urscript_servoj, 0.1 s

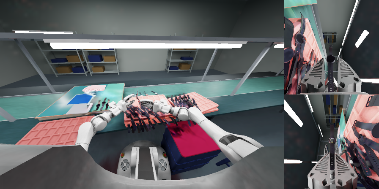R joints -66 -30 -22 -71 109 -57 18, 315 28 234, 40 92 0, 0 0 -100, 16. L joints 89 8 -13 -93 -98 48 -1, 368 107 237, 81 -59 1, -1 1 100, 59. Base. Camera -231 25 669, 84 0 -55, 0 -100 1
servoj([-1.1588, -0.5234, -0.3772, -1.2348, 1.8954, -0.9999, 0.3184]) # right
rq_move(220) # right
servoj([1.5600, 0.1335, -0.2209, -1.6201, -1.7168, 0.8456, -0.0200]) # left
rq_move(129) # left
set_base([0.000, 0.000, 0.0000])

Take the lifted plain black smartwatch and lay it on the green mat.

servoj([-1.1588, -0.5232, -0.3772, -1.2329, 1.8954, -0.9999, 0.3184]) # right
rq_move(250) # right
rq_move(127) # left
